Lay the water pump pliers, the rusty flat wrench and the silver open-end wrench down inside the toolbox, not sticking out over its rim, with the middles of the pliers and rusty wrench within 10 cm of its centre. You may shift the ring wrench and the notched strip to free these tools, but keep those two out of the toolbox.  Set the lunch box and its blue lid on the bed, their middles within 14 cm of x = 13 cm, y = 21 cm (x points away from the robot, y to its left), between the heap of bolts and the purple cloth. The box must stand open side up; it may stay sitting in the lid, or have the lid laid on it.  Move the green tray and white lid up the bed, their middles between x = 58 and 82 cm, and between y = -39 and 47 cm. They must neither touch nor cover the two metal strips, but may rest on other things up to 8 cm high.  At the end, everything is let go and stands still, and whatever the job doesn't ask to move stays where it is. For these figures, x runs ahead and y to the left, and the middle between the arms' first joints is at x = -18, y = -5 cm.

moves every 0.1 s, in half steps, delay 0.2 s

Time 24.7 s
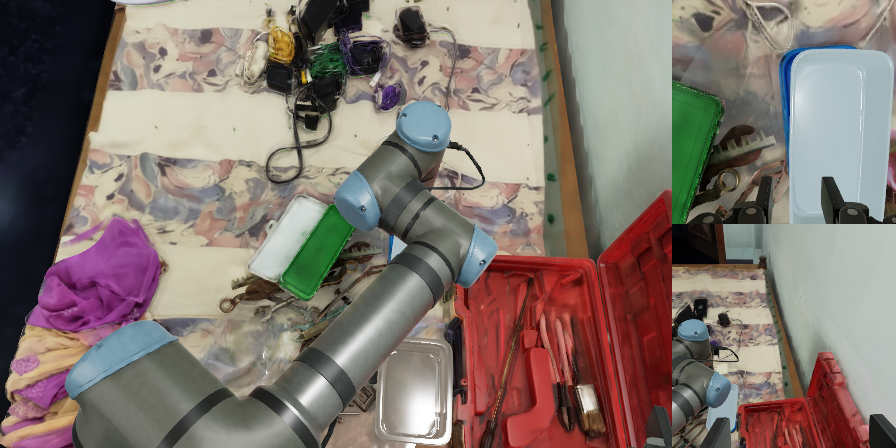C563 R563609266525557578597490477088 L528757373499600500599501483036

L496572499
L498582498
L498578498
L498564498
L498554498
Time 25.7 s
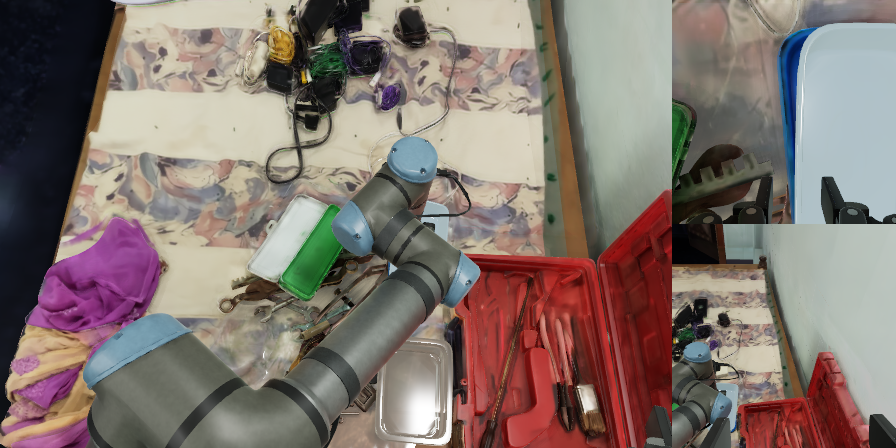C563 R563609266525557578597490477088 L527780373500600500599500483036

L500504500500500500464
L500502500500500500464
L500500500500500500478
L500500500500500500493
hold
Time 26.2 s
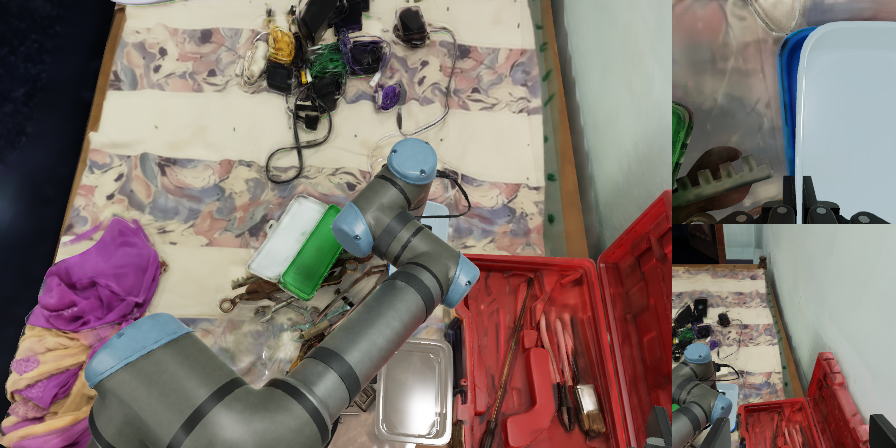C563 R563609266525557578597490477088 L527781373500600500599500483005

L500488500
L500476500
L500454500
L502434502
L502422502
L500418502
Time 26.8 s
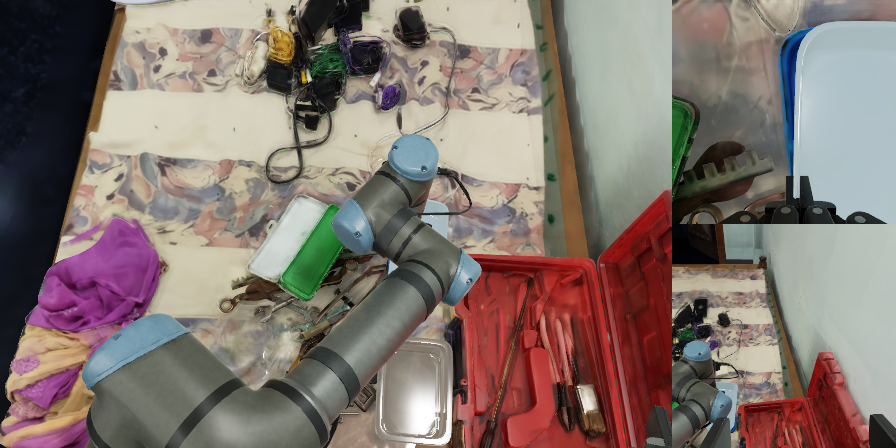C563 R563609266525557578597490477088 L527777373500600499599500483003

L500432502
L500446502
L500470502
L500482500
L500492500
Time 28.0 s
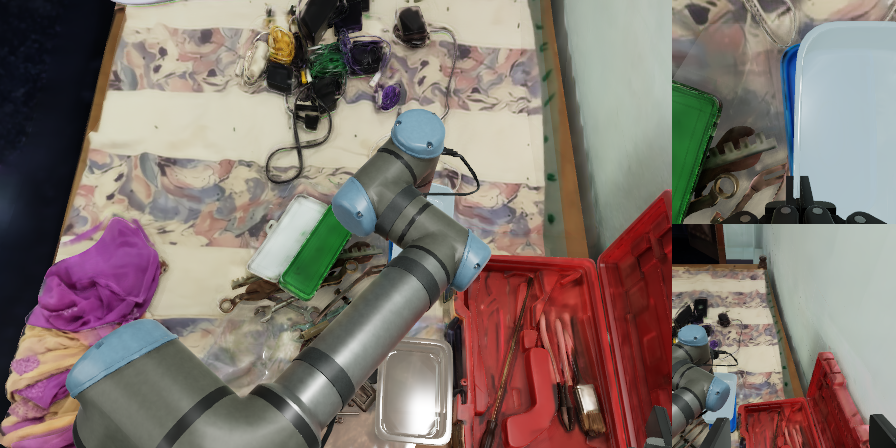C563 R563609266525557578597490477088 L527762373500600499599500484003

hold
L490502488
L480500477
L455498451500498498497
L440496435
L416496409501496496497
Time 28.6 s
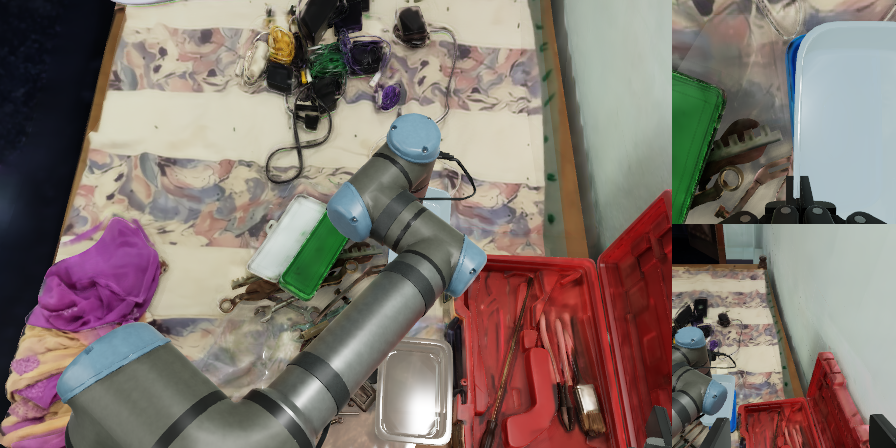C563 R563609266525557578597490477088 L524762370500600499599500484003

L406494400501496494497
L396494390501496494497
L398494389499496494497
L398494389501496494497
L398494389501496494497
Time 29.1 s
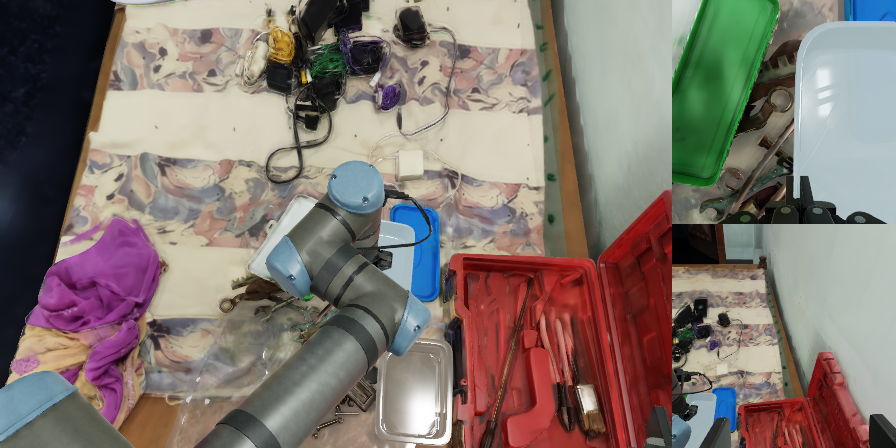C563 R563609266525557578597490477088 L505761349503600500599496486003

L396494390501496494497
L396494390499496494497
L396494390499496494497
L398494389501496494497
L398496389501496496497
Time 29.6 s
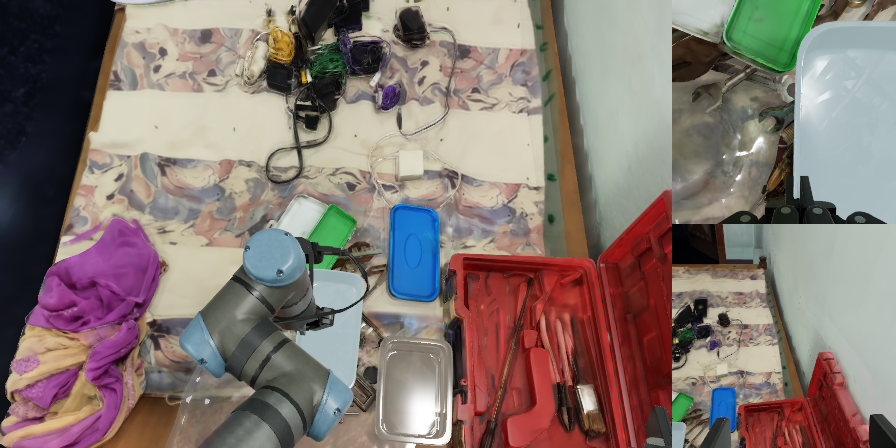C563 R563609266525557578597490477088 L481760323508600500599492489003

L398496389501496494497
L398498389501498494497
L398502389501498494497
L411538404499498496497
L421572416499496496497
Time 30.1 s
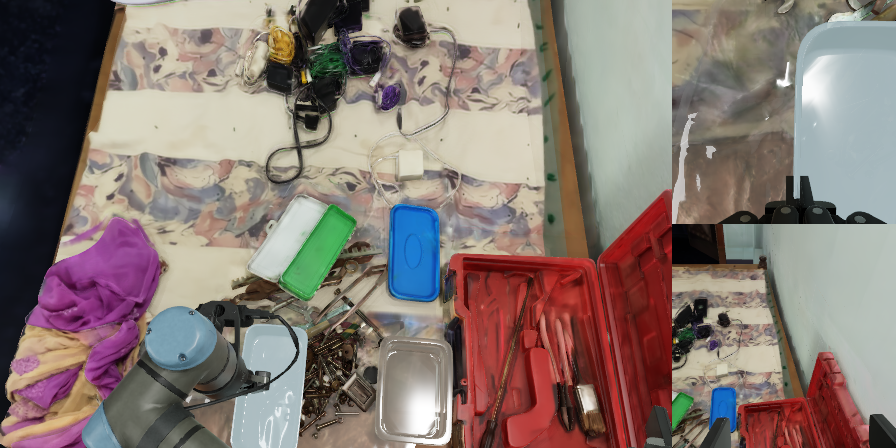C563 R563609266525557578597490477088 L458759298513599501599487492003

L455604451
L480608479
L500596500
L500578498
L500550498
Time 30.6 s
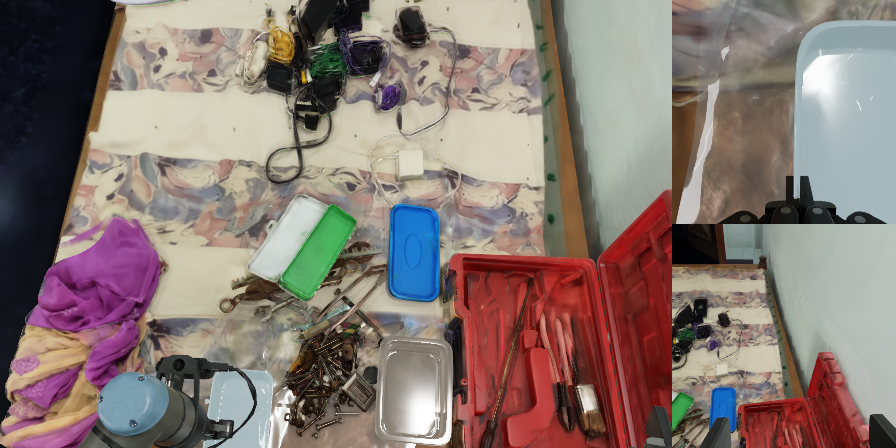C563 R563609266525557578597490477088 L446776285515599501599485493003

L500536498
L500516500
L500508500
L500502500500500500519
L500502500500500500519
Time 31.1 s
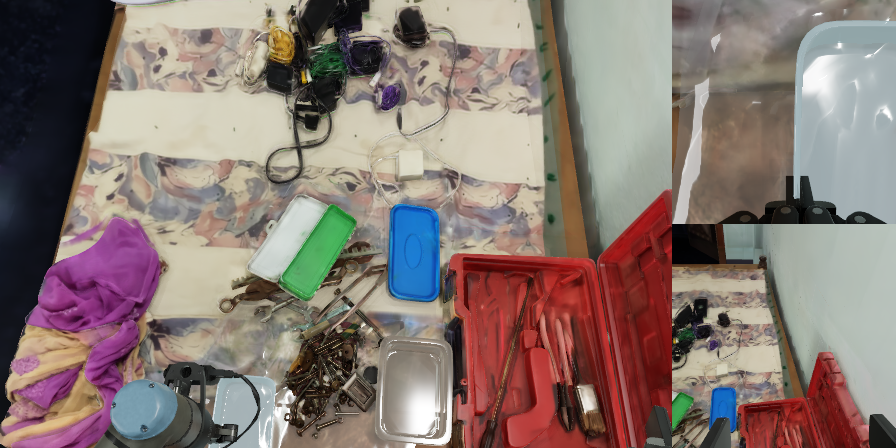C563 R563609266525557578597490477088 L446786285515599501599485493003

L500500500500500500519
L500500500500500500509
hold
hold
hold
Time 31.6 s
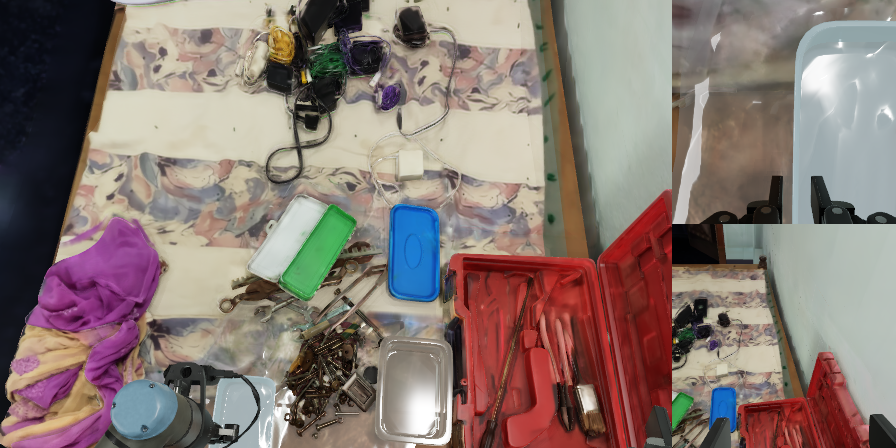C563 R563609266525557578597490477088 L446786285515599501599485493022

hold
L500486500
L500472500
L505438505
L510418512500500502500
L535406541499500504500
L554414566499500506500
L579446594499502506500
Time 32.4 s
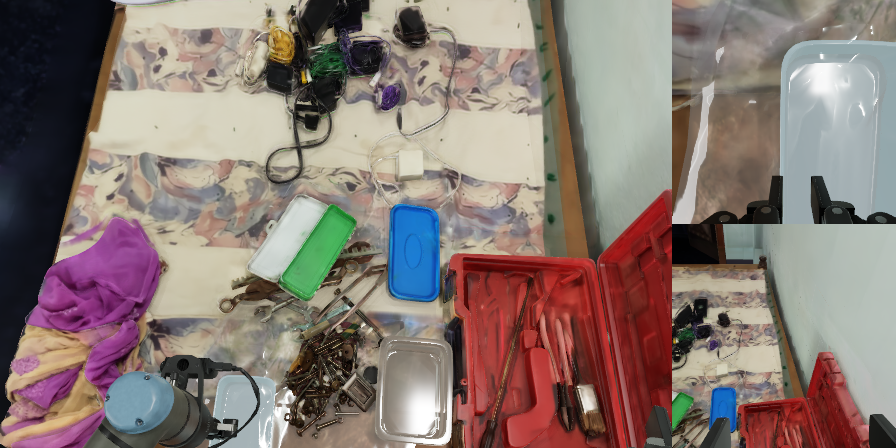C563 R563609266525557578597490477088 L447775286514599501599486493022

L586476603499502508500
L592500610497502509500
L592500610497500509500
L592502612497500509500
L594502612497500509500
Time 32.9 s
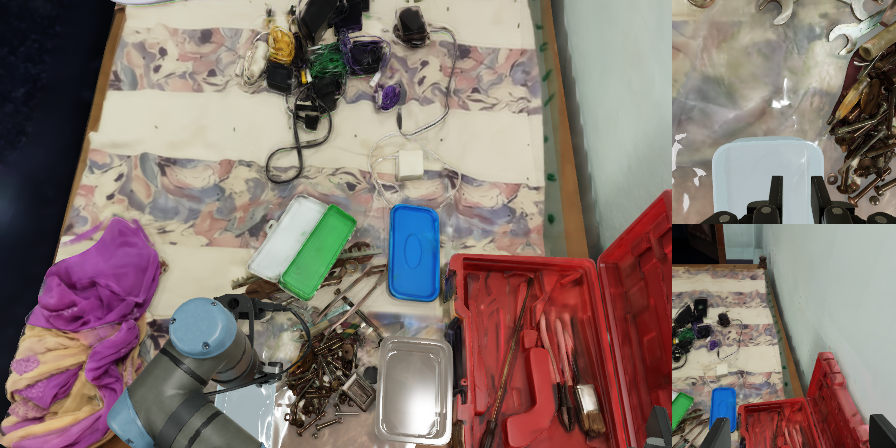C563 R563609266525557578597490477088 L465766308509600500599491493022

L592504610497500509500
L592504610497500509500
L592502610498500511500
L592502610498502511500
L592504610497502509500
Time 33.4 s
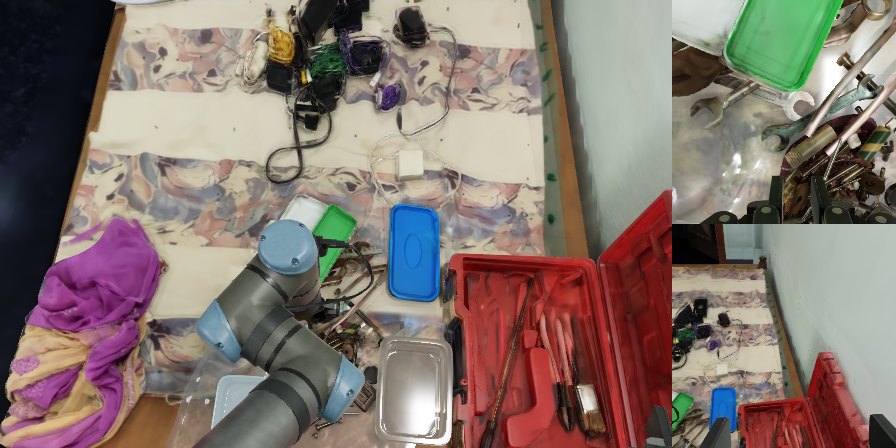C563 R563609266525557578597490477088 L486766333503600498600497493022

L592504610499502508500
L594504610499500508500
L594504610498500511500
L591504608497500509500
L590504611497500509500
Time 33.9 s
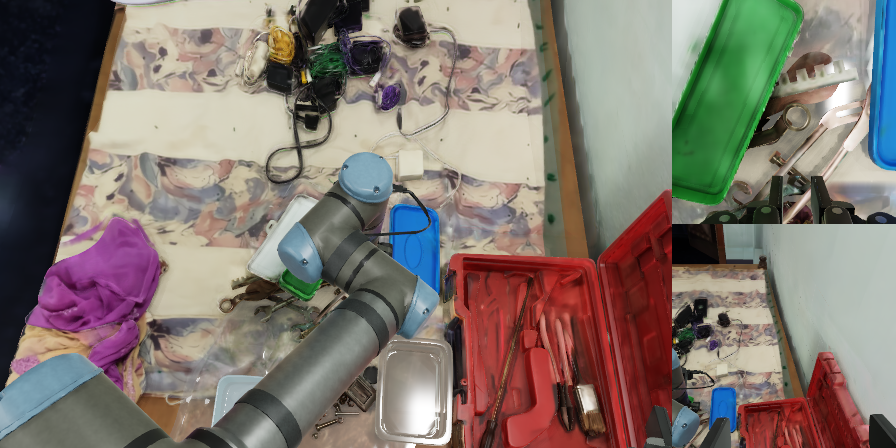C563 R563609266525557578597490477088 L508766358496600497600504492022

L579506594499500506500
L569506584497500507500
L548504557
L536504543499500504500
L515504518
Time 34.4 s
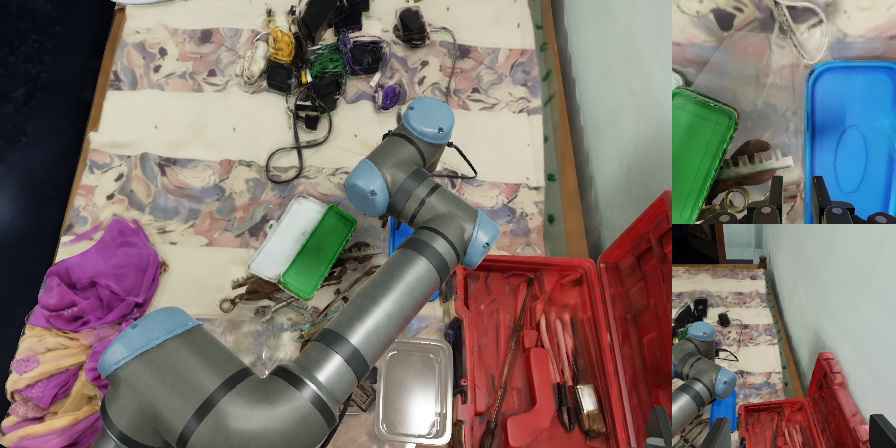C563 R563609266525557578597490477088 L526766380490599495599509492022

L508502509
hold
hold
hold
hold
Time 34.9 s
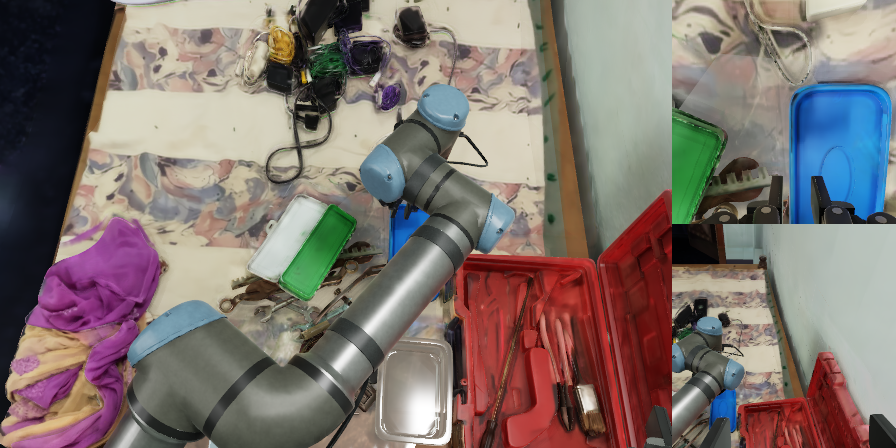C563 R563609266525557578597490477088 L529767384489599495599511492022

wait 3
L496516499
L493532497
L489560496500498500500
L487568496
L487570496
L489560496
L494538499
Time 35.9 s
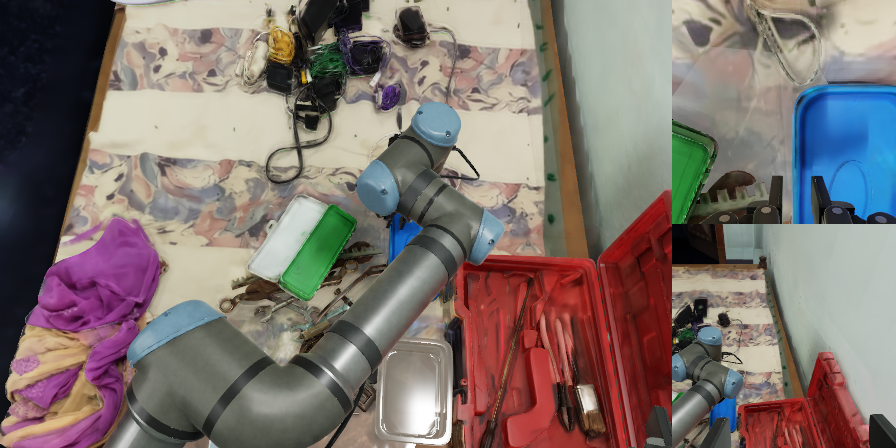C563 R563609266525557578597490477088 L527778383489599495599511493022

L496530499
L498516500
L498510500
L498502500500498500478
L498502500500498500478
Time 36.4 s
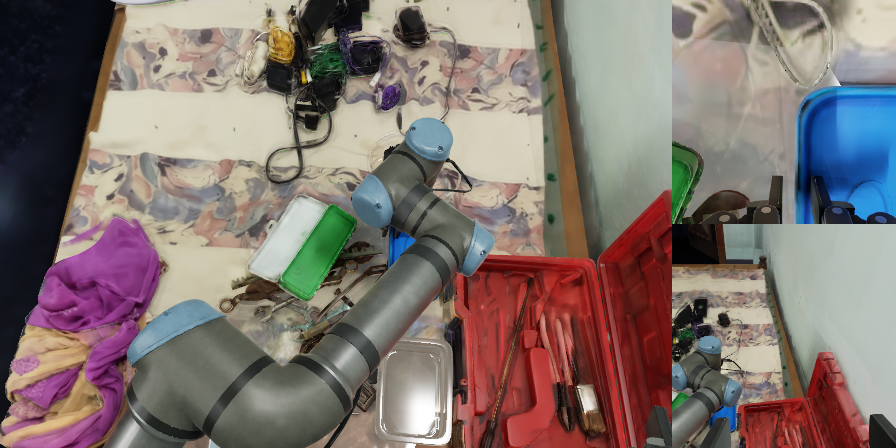C563 R563609266525557578597490477088 L526786383489599495599511493022

L500500500500498500478
L500500500500500500491
L500500500500500500491
L500500500500500500491
L500488500
L500476500
L500452500
L502430502
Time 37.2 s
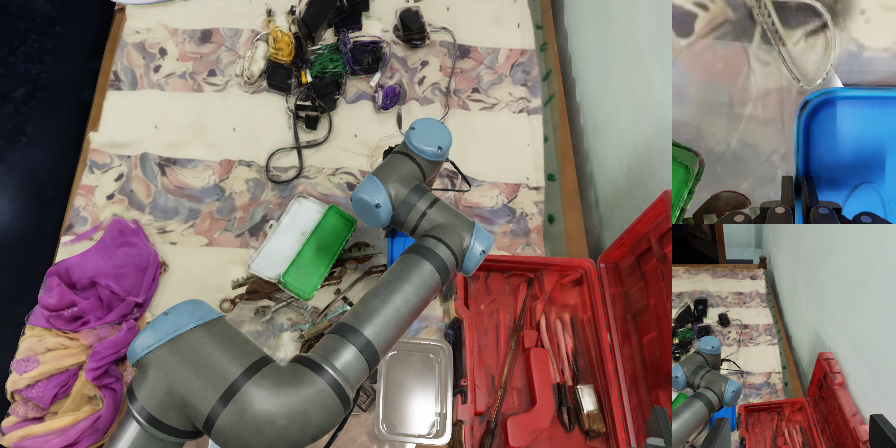C563 R563609266525557578597490477088 L526786383489599495599511493008

L502414502
L502412502
L500426502
L500444500
L500470500
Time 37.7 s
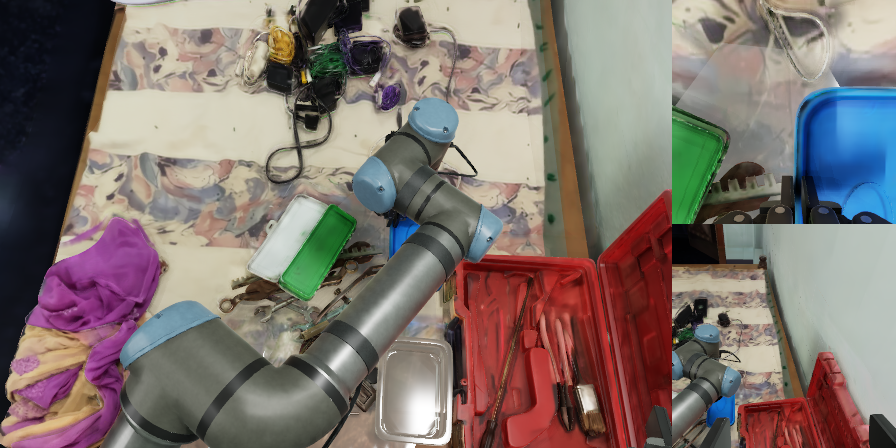C563 R563609266525557578597490477088 L526772383488599494599511493008

L502482500
L502490502
L502492500
L502492500
L500496500
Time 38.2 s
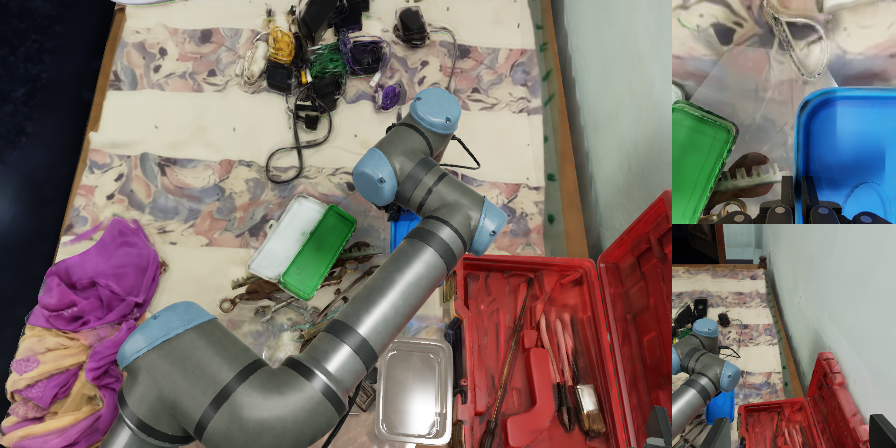C563 R563609266525557578597490477088 L526767383489599495599511493008

hold
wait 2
L488498490
L474500480
L446500456
L428500443502500498492
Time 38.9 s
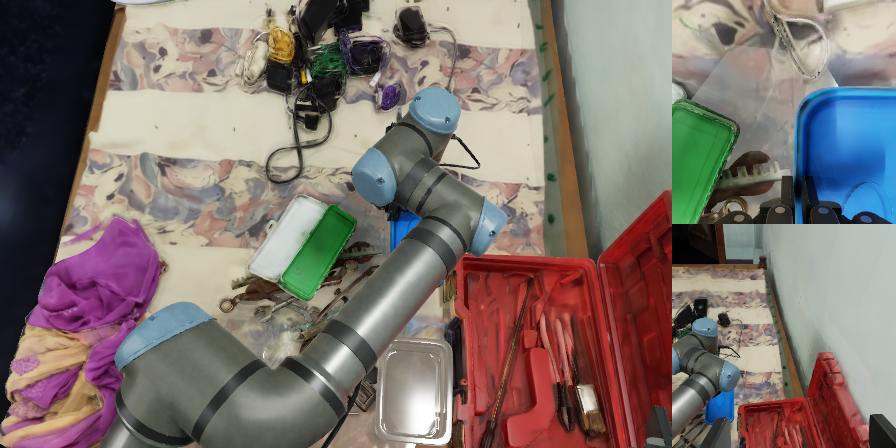C563 R563609266525557578597490477088 L524766381489599495599511493008

L402498423
L388498414504500497492
L379498407
L378498405504500497492
L379498407
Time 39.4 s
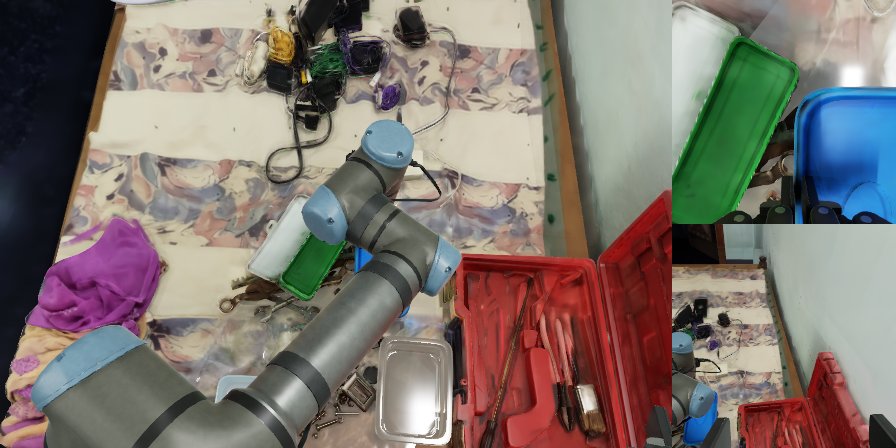C563 R563609266525557578597490477088 L506766366490599496599510494008

L378498405501500496492
L378500405501500496492
L380498405
L380498405504500497492
L380498405
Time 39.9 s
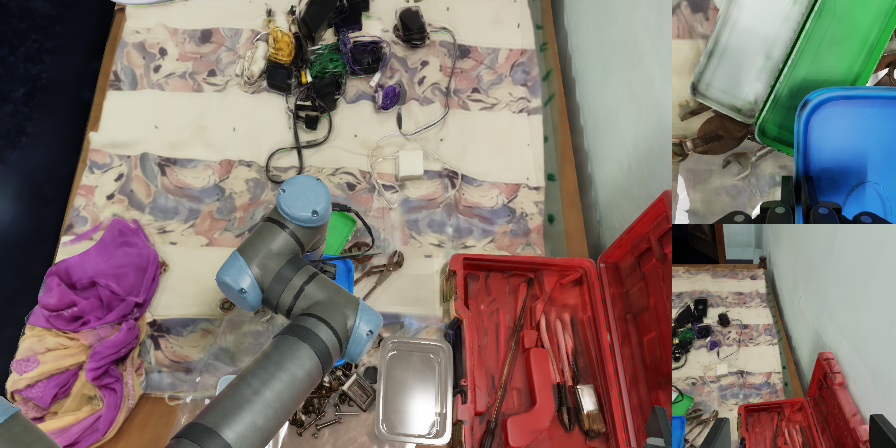C563 R563609266525557578597490477088 L478766345493600498600507494008

L378500405502502498492
L378500405502502498491
L378500405501500496491
L380498405
L381498407501500496492
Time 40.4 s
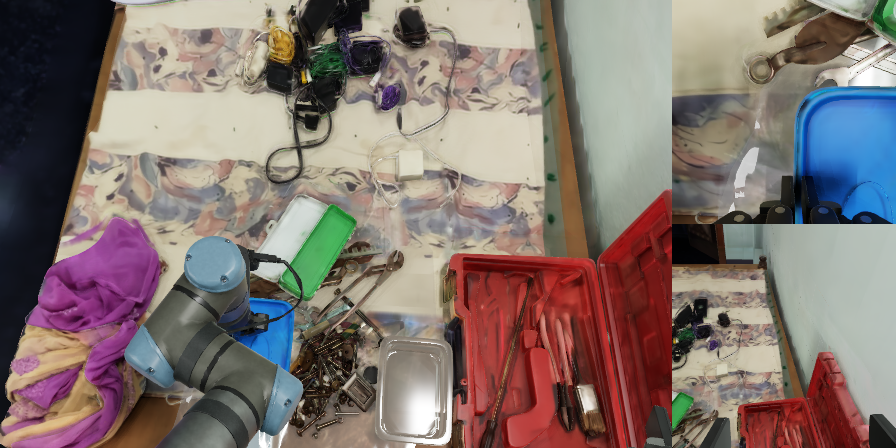C563 R563609266525557578597490477088 L448765321495600500600505493008

L381500407
L383522408504500497491
L388540412
L427578441
L463598472
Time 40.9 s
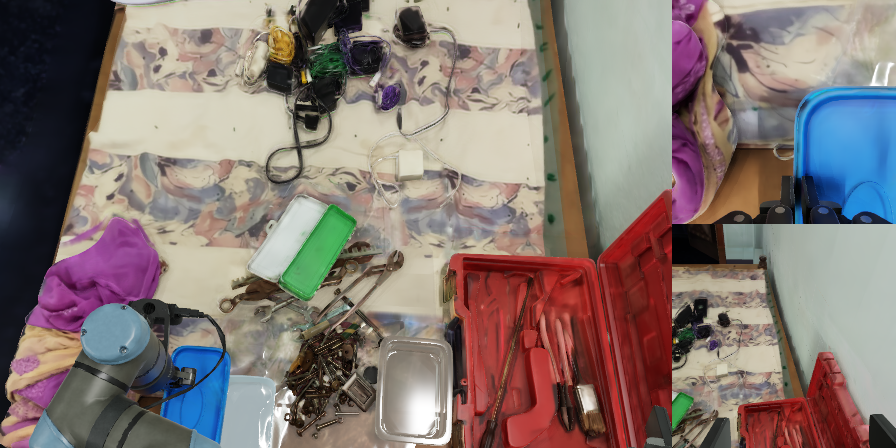C563 R563609266525557578597490477088 L424767302497600501600503494008

L493600495
L495580497
L500552498
L500536498
L500518500
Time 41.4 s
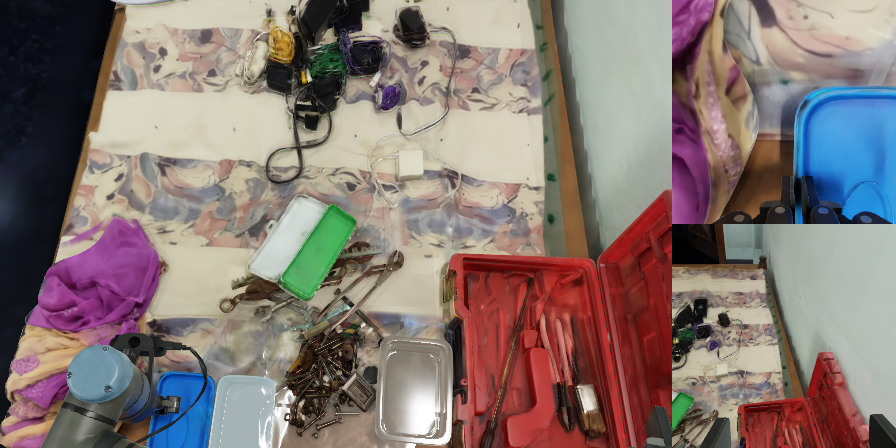C563 R563609266525557578597490477088 L417785296498600502600503494008

L498510500
L498504498500500498514
L498502498500500498513
L500502498500500500513
L500502500500500500507
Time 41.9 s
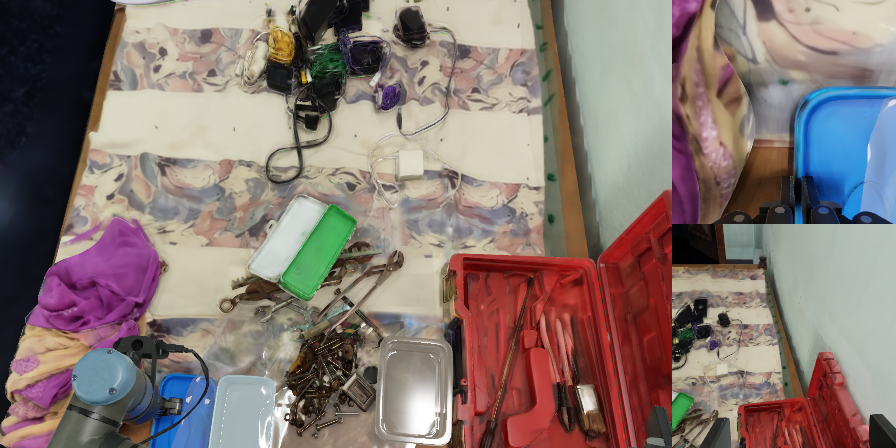C563 R563609266525557578597490477088 L417788296498600502600502494015

hold
hold
hold
hold
L500484498
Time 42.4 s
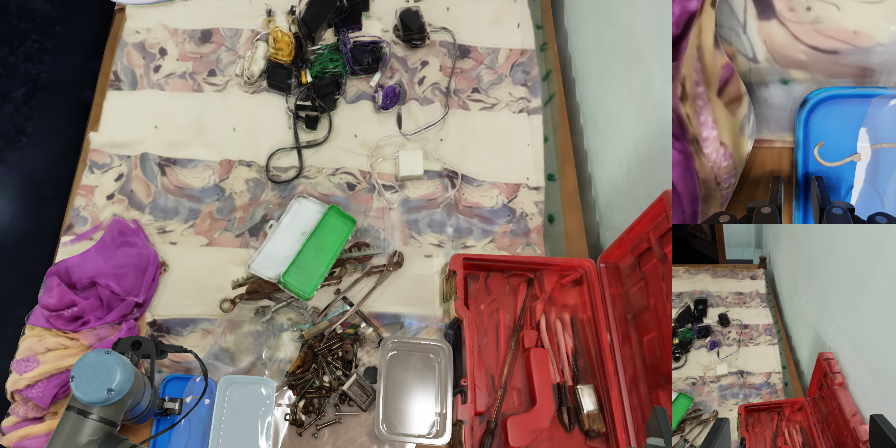C563 R563609266525557578597490477088 L417788296498600502600502494022

L500468500
L503430504500502502500
L508408509
L532392535501506504500
L555394560499508504500
L582426592499514508500
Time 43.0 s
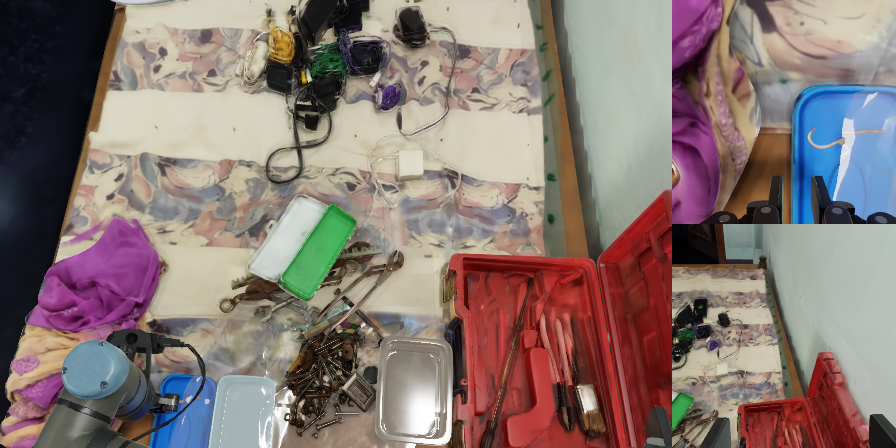C563 R563609266525557578597490477088 L418776297497600501600503493022

L593458604498516511500
L602488612498520512500
L602490612498518511500
L602494611498518511500
L602494612498518511500
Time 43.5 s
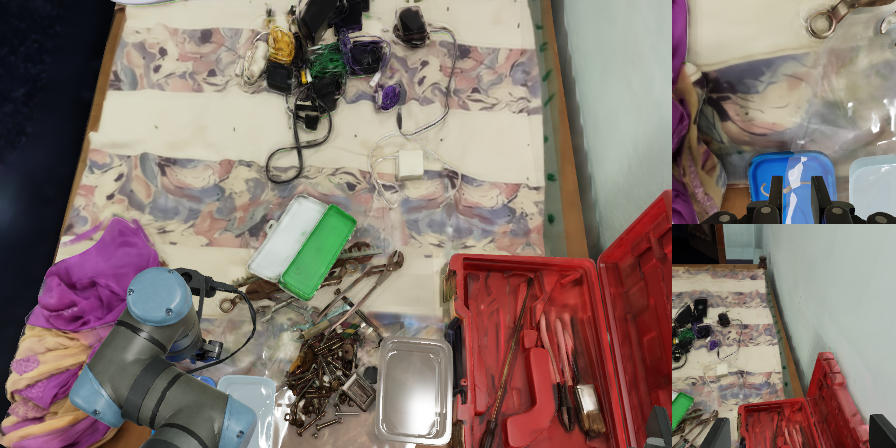C563 R563609266525557578597490477088 L437764318490600501598509481022

L604494612498520511500
L602494612498520511500
L602492612498518511500
L602494612498518512500
L604492612498518512505
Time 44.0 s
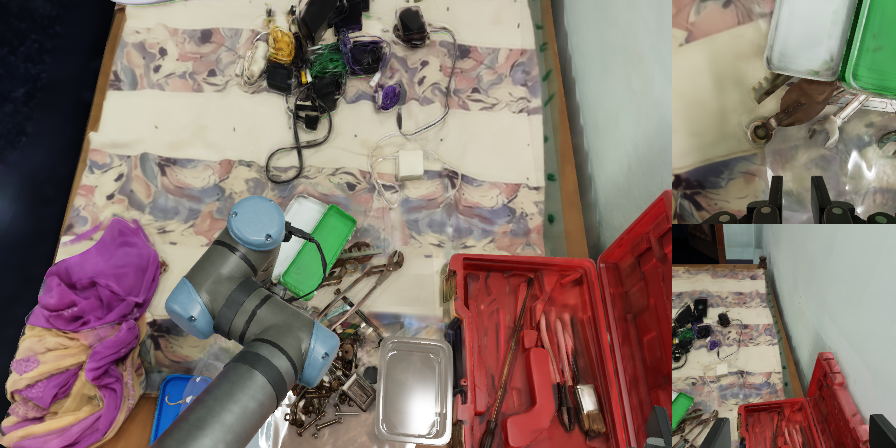C563 R563609266525557578597490477088 L461762343483598501593517467022

L602494611498520512505
L590494600500516510505
L580496588499514508500
L557498561499510506500
L542498546499508504500
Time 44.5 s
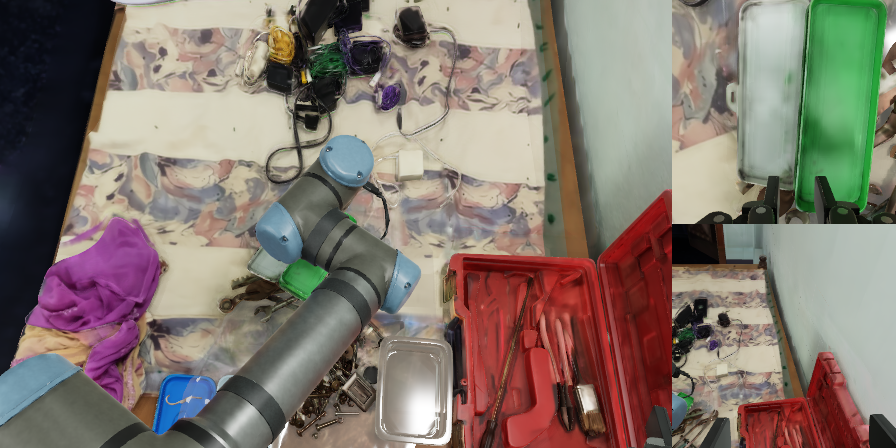C563 R563609266525557578597490477088 L483761368474597503586524454027

L517500519
L508500509
hold
hold
hold
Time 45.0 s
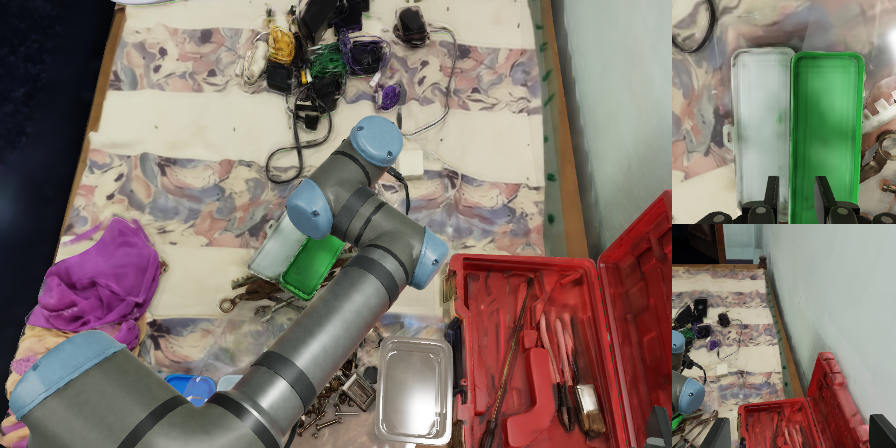C563 R563609266525557578597490477088 L490760375472596504583526451027

L494514501
L490530502
L480560503
L474578504500498500500
L474580504
L478568504
L486546502
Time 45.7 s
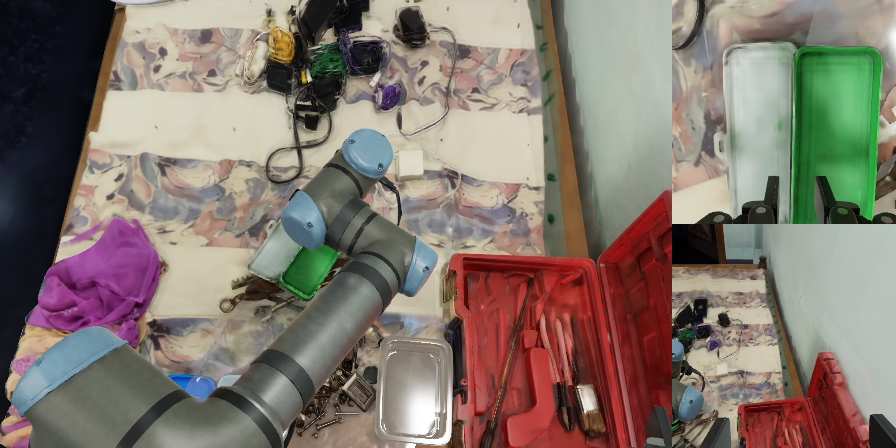C563 R563609266525557578597490477088 L487771375472596504583526451027

L490532502
L496516501
L496510501
L498504500500498500473
L498502500500498500473
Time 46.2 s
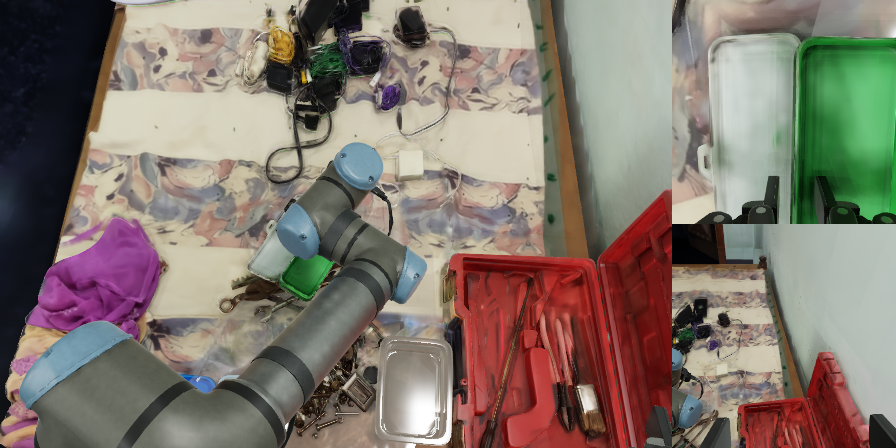C563 R563609266525557578597490477088 L484779376472596504583526451027

L498502500500500500473
L498500500500500500487
hold
hold
L500488500
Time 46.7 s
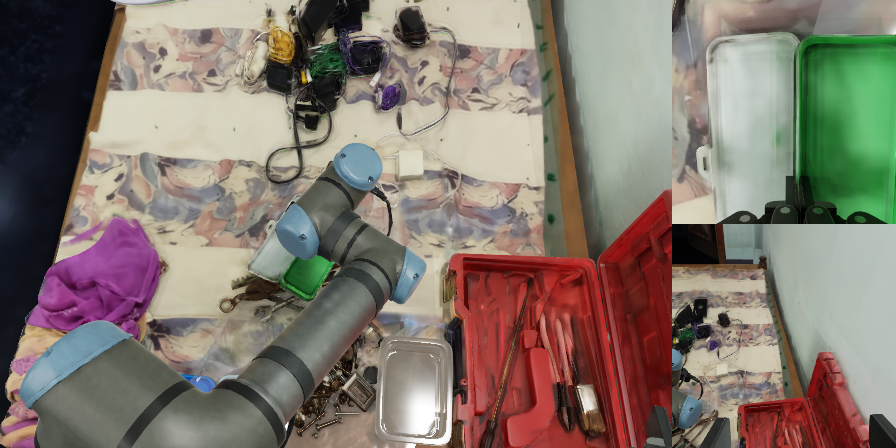C563 R563609266525557578597490477088 L484780376472596504583526451003

L500474500
L500452500
L500434502
L500438502
L500450502
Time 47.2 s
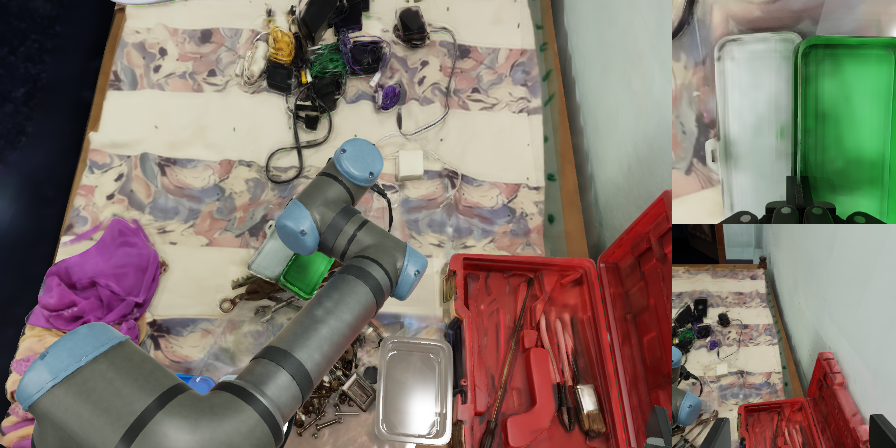C563 R563609266525557578597490477088 L484774376472596503583526451002

L500472500
L500484500
L500492500
L500494500
L500494500
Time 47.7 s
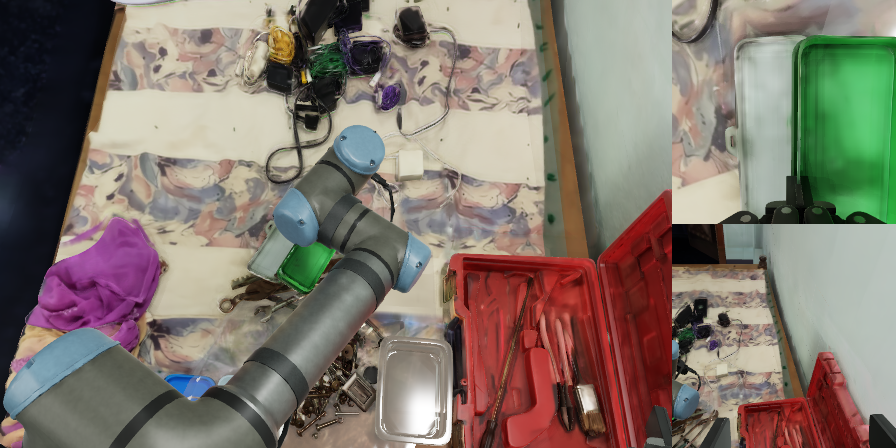C563 R563609266525557578597490477088 L484768376472596503583526452002

hold
hold
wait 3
L488502510500500498497
L477502518499500496497
L452502539499498492497
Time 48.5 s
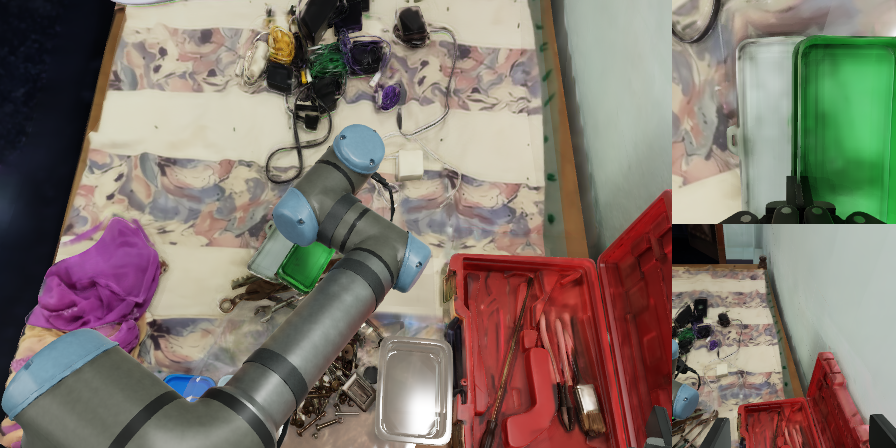C563 R563609266525557578597490477088 L483767376472596503584526452002

L436506551498496490497
L411508572498496486497
L398510580497496484497
L387510588497494482497
L387510588497494482497
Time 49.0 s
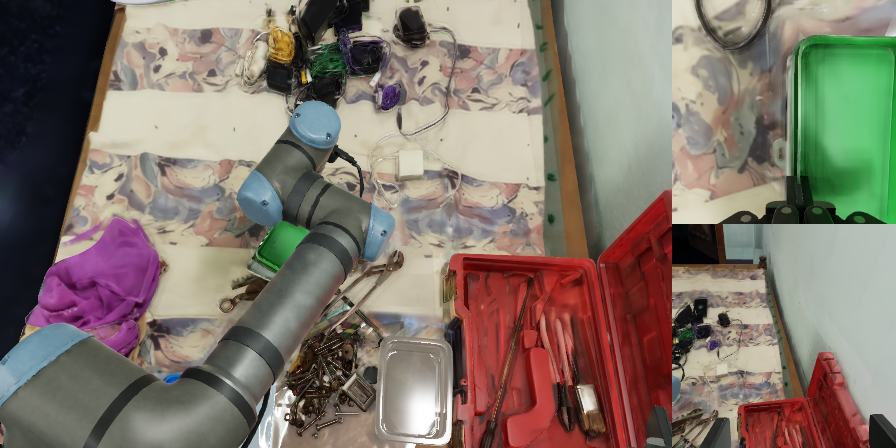C563 R563609266525557578597490477088 L470767386479598502586519453002

L386510590499494482497
L385512588499496482498
L385516588497494482497
L387520588497494482497
L416548565498496486497
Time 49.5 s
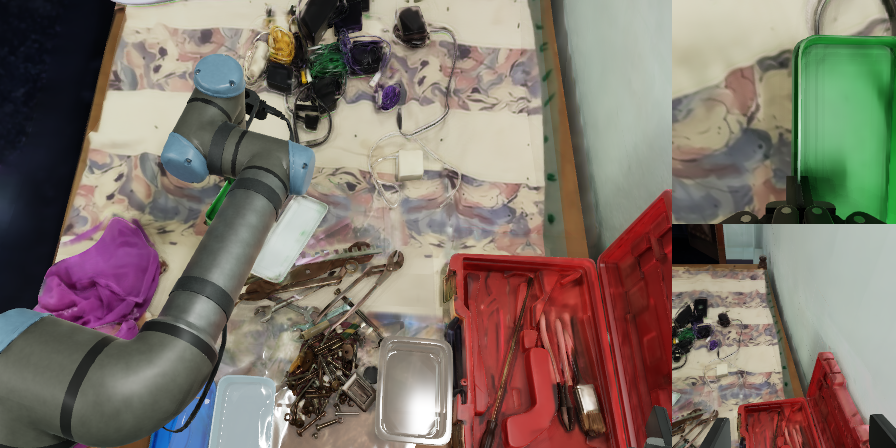C563 R563609266525557578597490477088 L444768407493600500590506457002

L444574542498498490497
L478582516
L491570510
L500552500
L500540500
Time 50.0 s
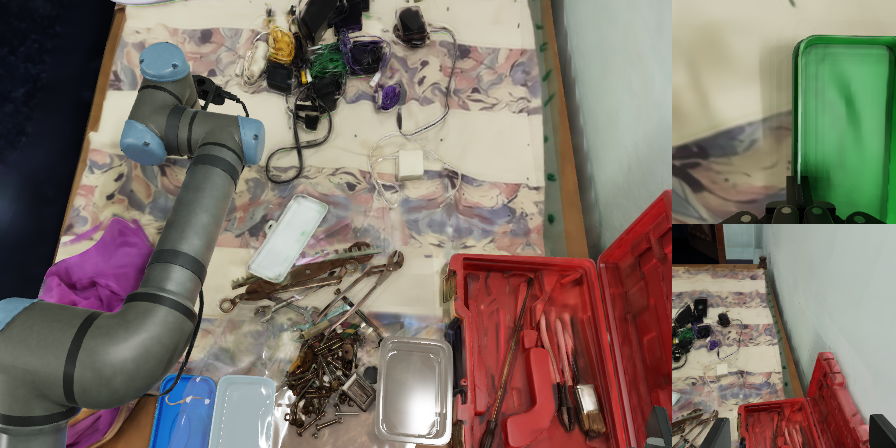C563 R563609266525557578597490477088 L429779418502600499592498460002

L500522498
L502514498
L502508498500500500517
L502504500500500500517
L500502500500500500518
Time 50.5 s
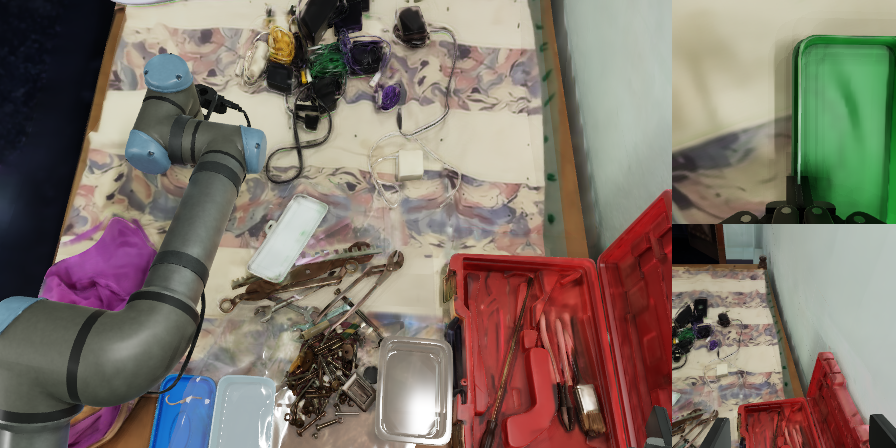C563 R563609266525557578597490477088 L429785418502600499592498460002

L500500502500500500508
hold
hold
L500504500
hold
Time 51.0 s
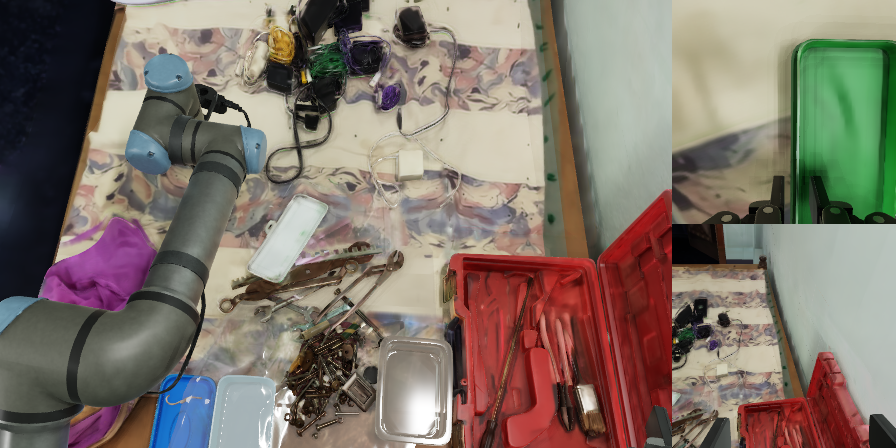C563 R563609266525557578597490477088 L429785418502600499592498460020

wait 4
L500484500
L502470500
L509436494
L519408491
L554402469500502502500
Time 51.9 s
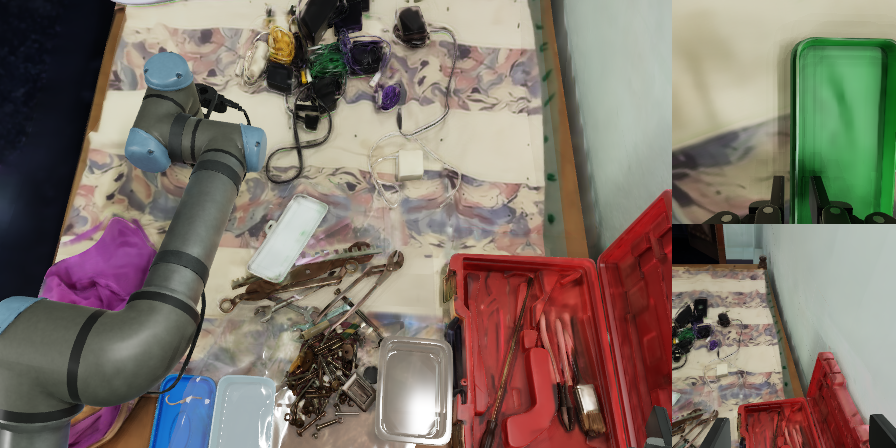C563 R563609266525557578597490477088 L429783418501600498592498460020

L583414449498504502500
L614448430497506505500
L621474425496506503500
L627494422497508505500
L625494422496508503500
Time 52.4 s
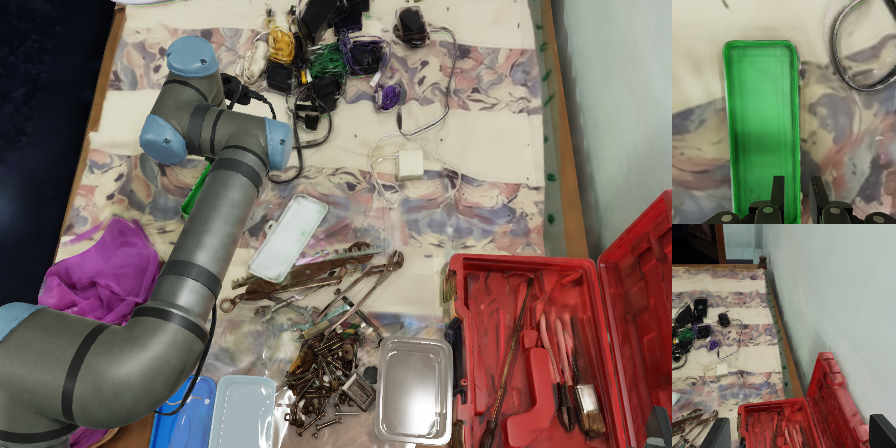C563 R563609266525557578597490477088 L445767408500600497590499457020

L625494422496506503500
L625494422496506503500
L612494432496506503500
L599496441498506502500
L568496458
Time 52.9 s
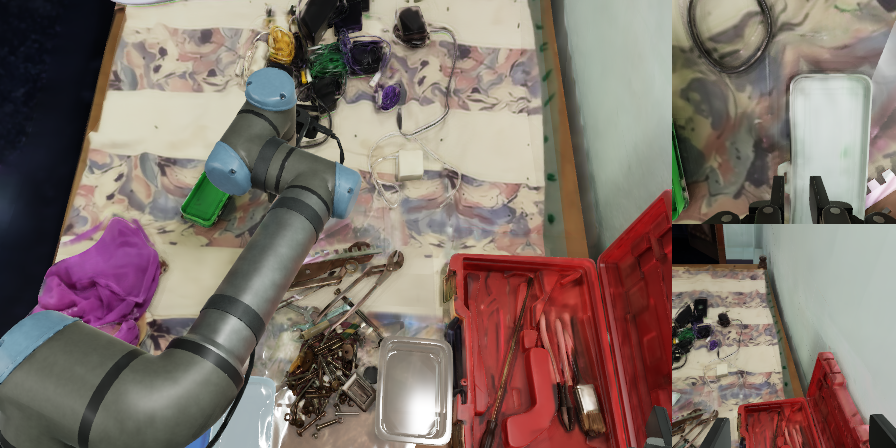C563 R563609266525557578597490477088 L474767390497600493588500453020

L551494467
L522494486
L511494494
L500494500
L500494500
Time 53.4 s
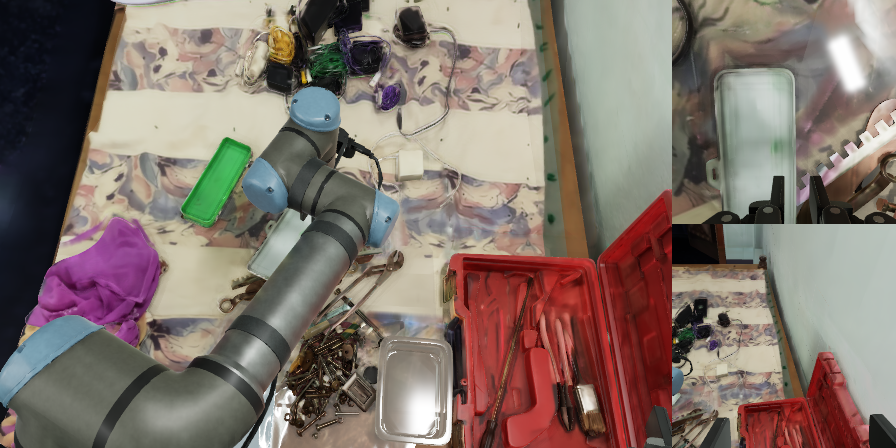C563 R563609266525557578597490477088 L487767382495600492587500451020

L500496500
L500494502
L500496500
hold
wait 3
L500516500
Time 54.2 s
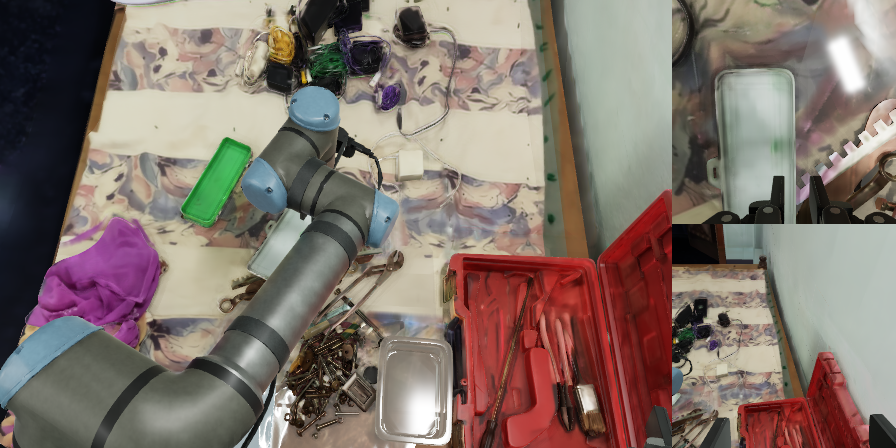C563 R563609266525557578597490477088 L487767382496600493587500451020

L500532500498498500500
L498562498498496500500
L497586494498494502500
L495586495
L497576494
L497552496
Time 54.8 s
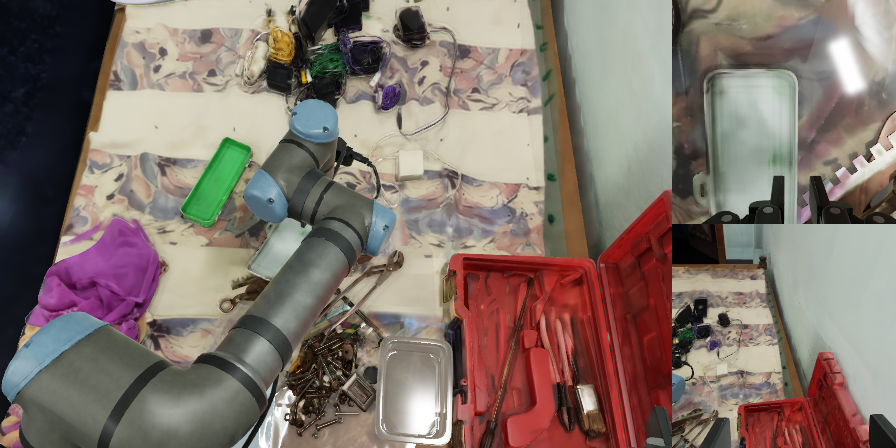C563 R563609266525557578597490477088 L486777382496600492588500453020

L497540496
L499522496
L500514498
L500508498498500500480
L500506500498500500480
